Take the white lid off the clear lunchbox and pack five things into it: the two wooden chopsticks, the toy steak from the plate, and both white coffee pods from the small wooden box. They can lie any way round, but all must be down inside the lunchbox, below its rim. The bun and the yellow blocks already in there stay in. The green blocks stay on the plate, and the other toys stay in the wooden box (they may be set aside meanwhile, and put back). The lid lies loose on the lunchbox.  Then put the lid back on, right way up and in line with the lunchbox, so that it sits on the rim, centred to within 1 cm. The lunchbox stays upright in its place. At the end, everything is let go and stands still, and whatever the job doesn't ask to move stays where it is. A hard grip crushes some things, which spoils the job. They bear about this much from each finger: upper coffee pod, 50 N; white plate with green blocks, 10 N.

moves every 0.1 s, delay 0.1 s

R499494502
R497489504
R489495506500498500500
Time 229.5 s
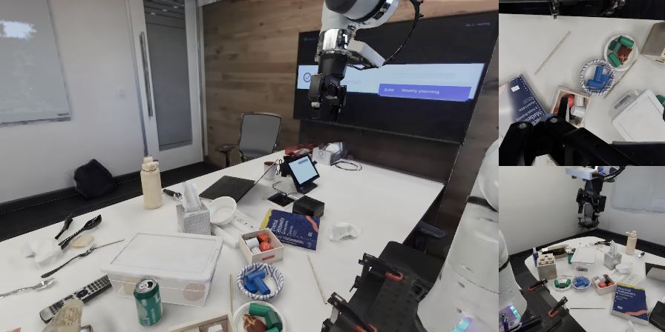C521 R551533416494598479428481434089e621453331

R481502508500496500500
R466519510500492501494
R452535512500489501494
R440549514500487502491
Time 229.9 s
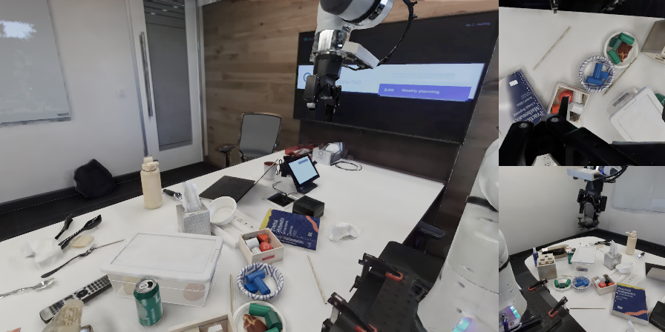C521 R545536418494598480431481430082e617453335

R434558515500486502500
R431562517500485502491
R431562518500485502495
R430560519500485502492
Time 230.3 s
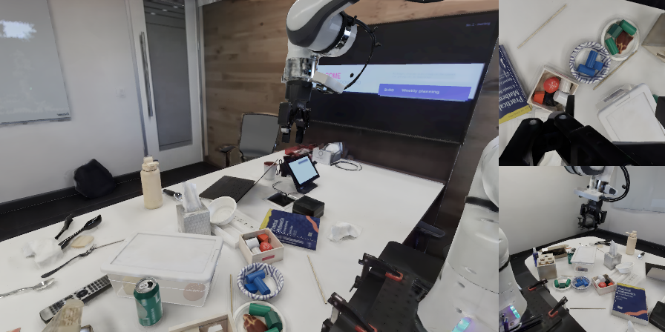C521 R527554420495598480442481421073e603453346

R430559520500485502500
R429559521500485502492
R428560521500485502495
R427561521500485502492
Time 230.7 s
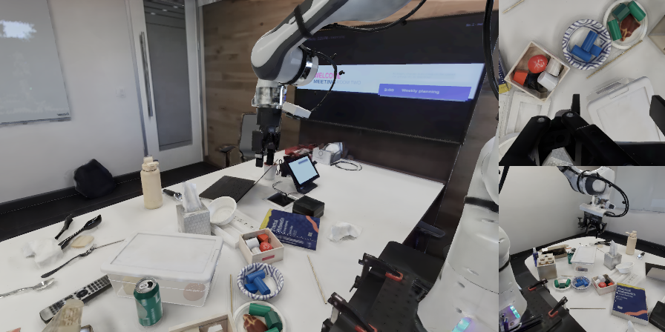C521 R508573424496598480454481413065e586458358

R427562521500485502500
R426563521501485503492
R425563521501485503500
R425564521500485503492
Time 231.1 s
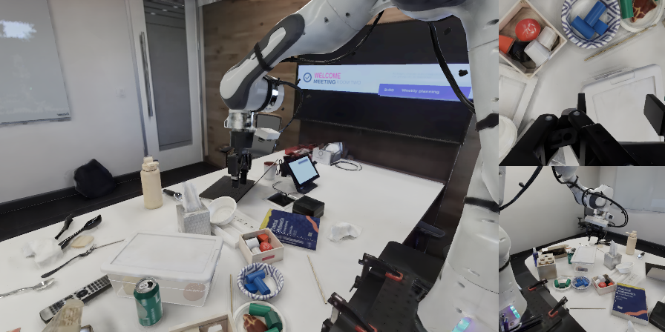C521 R489591428498598481467482407056e568470368

R424564521500485503500
R425563522500485503493
R426562522501486504500
R439558518501488503495
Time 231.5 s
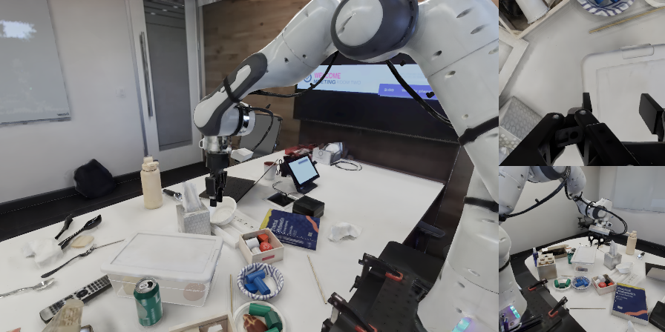C521 R470609431498598481481481404048e554487376

R451554514501490502500
R467544510501493501500
R478535507501495500500
R486520506501497500500
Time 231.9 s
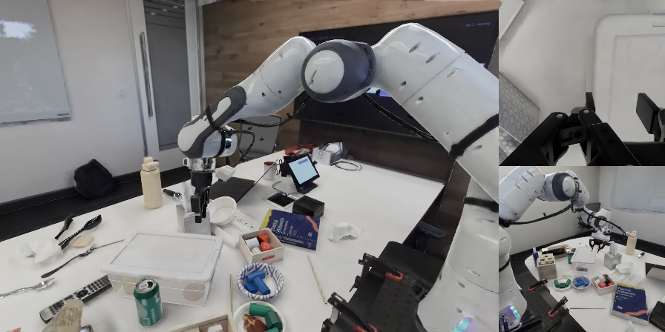C521 R460625433498598481488481403046e546502381

R491509506
R493501506
R494498505
R496498504
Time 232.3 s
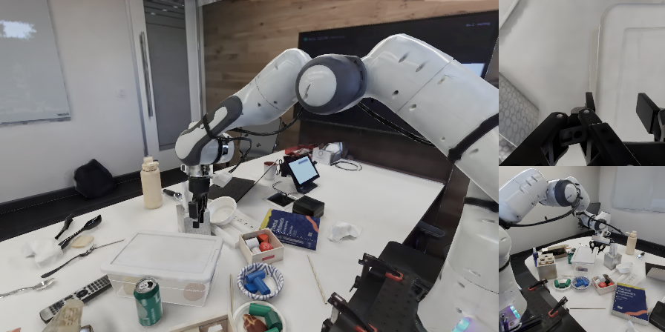C521 R458627433498598481488481403046e544506382

R497499503
R498501502
hold
hold
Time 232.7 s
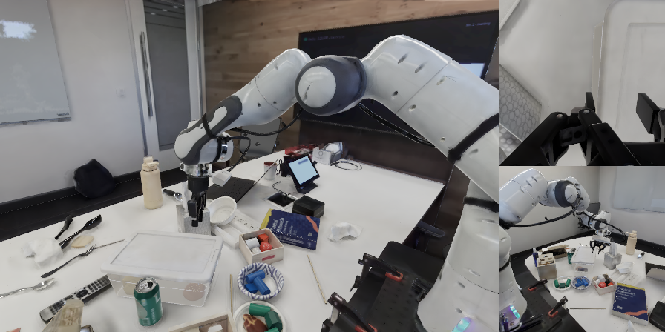C521 R458627434498598482489482402046e544507382

hold
hold
hold
hold
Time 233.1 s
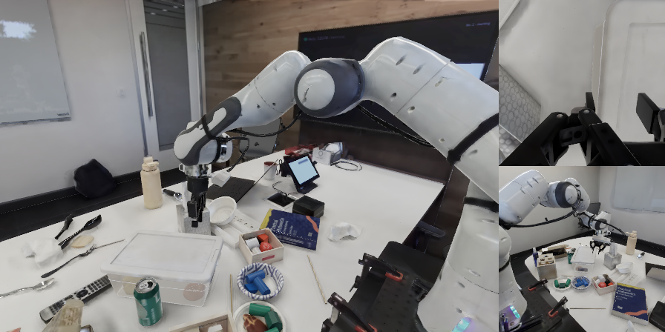C521 R458627434498598482490482402046e544508382

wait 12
R504508496
R506516493500502500500
R506523492
R503527493
R499525495
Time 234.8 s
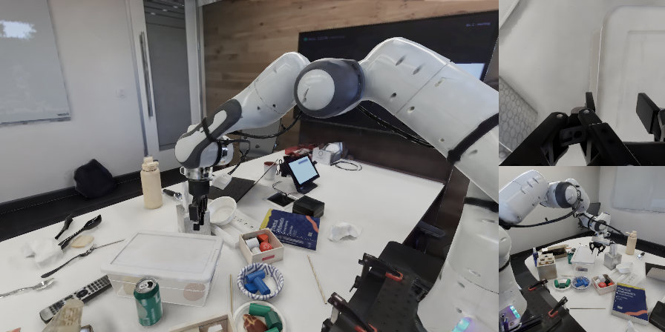C521 R460631432500598481489481402046e544509382

R497522497
R496519498
R495517499
R495513500
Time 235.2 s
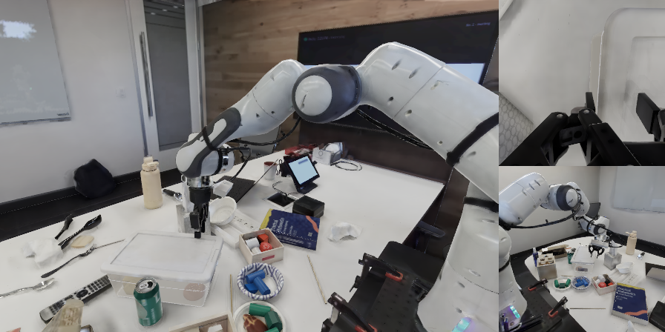C521 R460637431500598481489481402046e543511382

R495509501
R494505501
R494503502
R494503502
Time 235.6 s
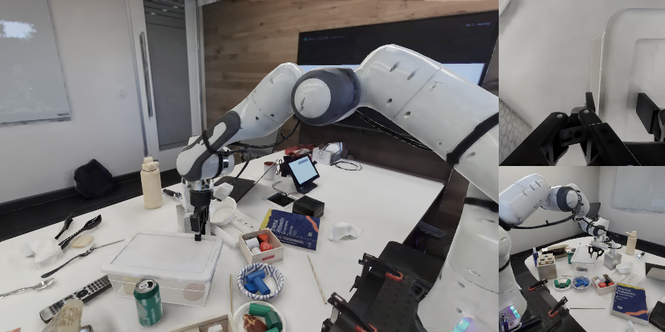C521 R461638431500598481489481402046e543512382

R494503502
R495503501501501502460
R497503500500501501460
R498502499500501501460
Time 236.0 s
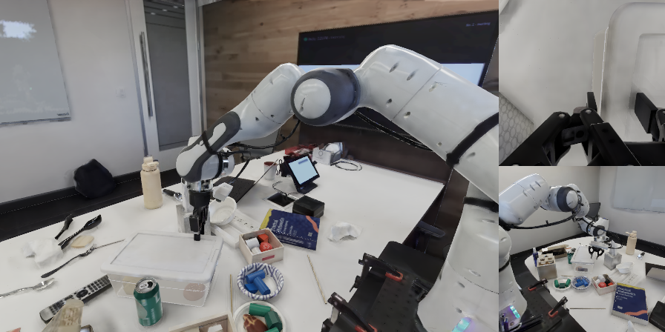C521 R459638431498598482489482402033e543512382

R500502500500501500467
R502503500500501500475
R502503500500501500475
R502503500500501500475
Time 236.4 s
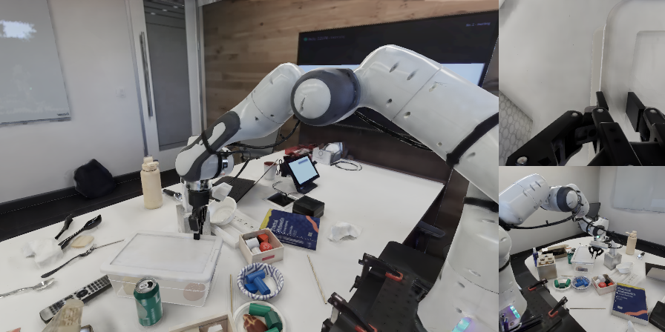C521 R459638431498598482489482402025e543512382

R502503500
R502503500
R502503500
R502503500
R502494500
R503486500
R508472499
R514458498
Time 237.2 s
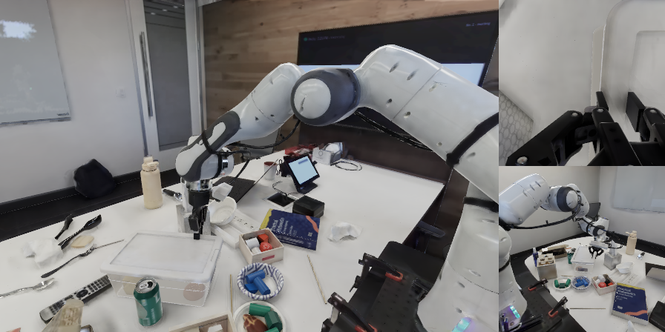C521 R459638431498598482489482402025e543510382

R526452496499503500490
R538452493499506500490
R559463491499511500490
R577474489499514500490
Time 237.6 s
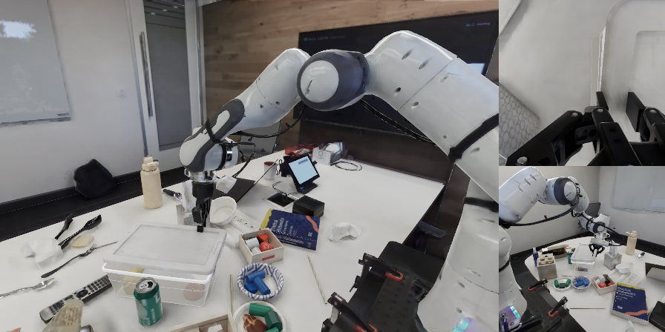C521 R465629432496598483484482403025e547501381

R591482492499516500490
R598485495499516500490
R598484503499516501490
R595483510499515501490
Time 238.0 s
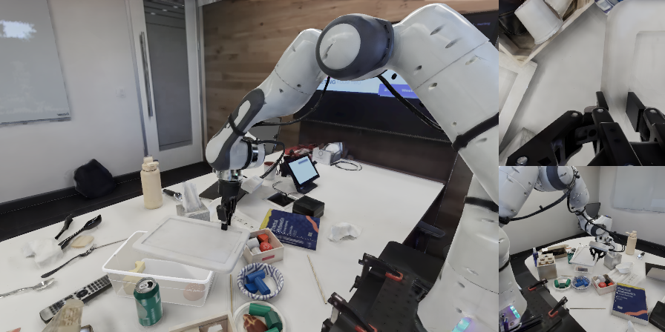C521 R490629435494599484466483408025e556488381

R590482518499513502490
R584483525499512502490
R578484531499512503490
R573486536499512503490
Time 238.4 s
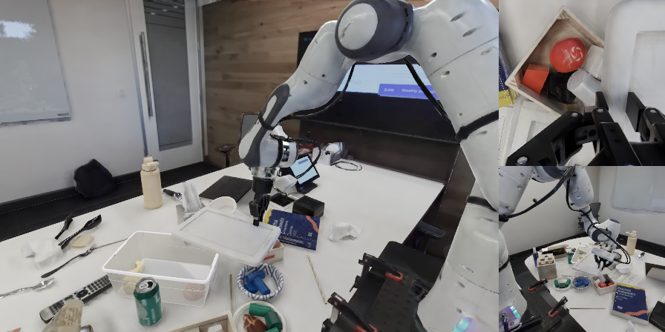C521 R517629444492599485451483415025e566482384

R569487540500511503490
R567488542500511503490
R565489543500511503490
R564490544500512503490
